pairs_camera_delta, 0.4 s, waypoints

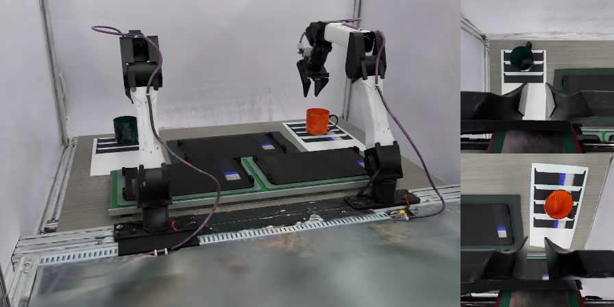R 291 -222 1552, -13 60 79, 97 -8 22, 37. L -310 -192 1469, -17 33 93, 97 -10 21, 38. Camera 565, 0 -93 -38

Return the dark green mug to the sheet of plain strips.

R: position x=+0 y=+0 z=+0 rotation rx=+0.1 ry=+0.0 rz=+0.1 grip=+1 | L: position x=+1 y=+4 z=+2 rotation rx=-0.5 ry=-0.1 rz=+0.0 grip=+1
